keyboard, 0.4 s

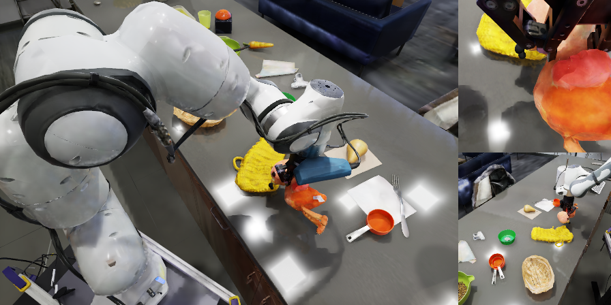R 194 672 423, -1 100 -3, 98 2 22, 36. Camera 781, 0 78 63, 100 0 0

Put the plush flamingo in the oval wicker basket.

> a67 r7 w88 k3 q13 l1 x36
